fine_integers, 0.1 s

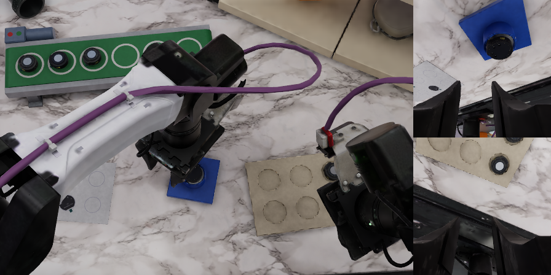R 171 -196 117, 28 17 -95, 52 -86 0, 43. L 263 76 72, -2 2 -100, -58 -81 0, 37. Camera 23 18 853, 35 0 -94, 3 -100 1
17137,-19649,11657,-29056,-8094,-4798,4291,26332,7572,7207,-29797,9602,395,3661

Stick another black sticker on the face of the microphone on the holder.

17137,-19648,11657,-29060,-8065,-4795,4358,25722,11551,7309,-30553,7226,92,3637
